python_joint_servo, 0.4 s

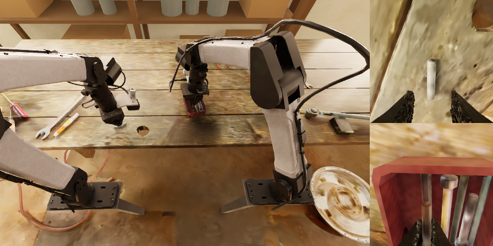R joints 35 130 105 -64 -5 24, 351 -46 27, -4 7 -100, 17 -98 -8, 10. L joints -14 93 57 -54 0 50, 259 246 44, 0 0 -100, -90 -43 0, 35. Camera -83 1 556, 54 -2 -84, -2 -100 1
right.servo_j([0.608, 2.266, 1.831, -1.123, -0.083, 0.425])
right.gripper.move(0.010)
left.servo_j([-0.242, 1.618, 1.000, -0.950, -0.003, 0.872])
left.gripper.move(0.035)

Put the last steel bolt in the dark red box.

right.servo_j([0.605, 2.225, 1.819, -1.092, -0.095, 0.424])
right.gripper.move(0.000)
